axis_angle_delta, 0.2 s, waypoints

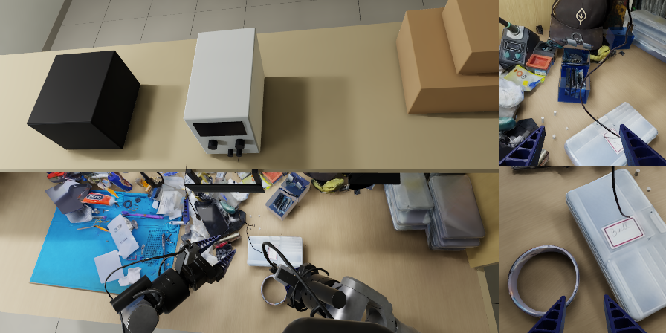R 236 70 90, 25 56 -79, 91 -41 0, 34. L 307 242 206, 71 -61 -35, -59 -79 16, 66. Camera 164 13 1068, 40 18 -90, 7 -98 -17

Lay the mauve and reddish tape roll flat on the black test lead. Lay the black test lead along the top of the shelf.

right position: -0.2 0.5 -0.1; rotation: -0.33 0.01 0.95 0.5; gripper: 3.4
left position: 0.1 -0.4 0.0; rotation: -0.45 -0.68 -0.59 0.8; gripper: 6.5
